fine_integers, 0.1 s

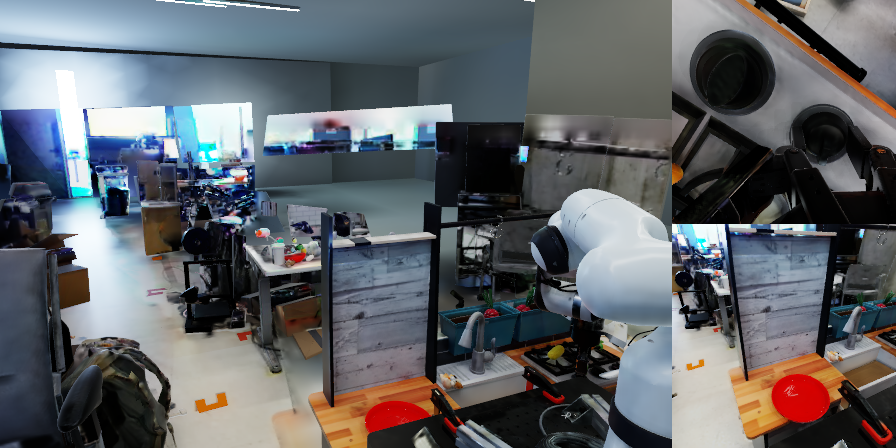R 510 -479 28, 0 0 -100, -60 80 0, 37. Camera -351 598 763, 93 -30 -22, -31 -95 0
51011,-47868,2841,9929,-29793,57,3687

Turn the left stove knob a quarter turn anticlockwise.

50943,-47640,2829,9927,-29789,45,7633
